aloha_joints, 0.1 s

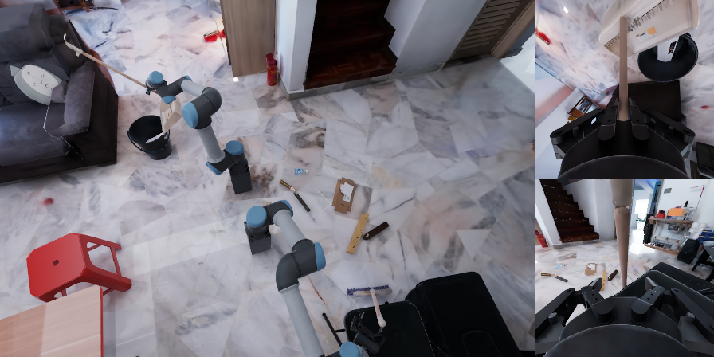R joints -267 -34 36 -35 -36 -158, 367 -910 526, 78 53 -32, 58 -81 8, 85. L joints -63 -79 98 -155 -88 144, -446 808 661, -36 62 -70, -52 -75 -40, 17. Camera -109 -811 1923, 15 48 -87, 95 -30 0
[-1.100, -1.381, 1.711, -2.703, -1.528, 2.513, 0.19, -4.659, -0.587, 0.633, -0.609, -0.626, -2.754, 1.00]

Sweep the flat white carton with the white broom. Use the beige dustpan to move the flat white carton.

[-1.027, -1.329, 1.612, -2.619, -1.628, 2.506, 0.00, -4.659, -0.587, 0.633, -0.610, -0.626, -2.754, 1.00]
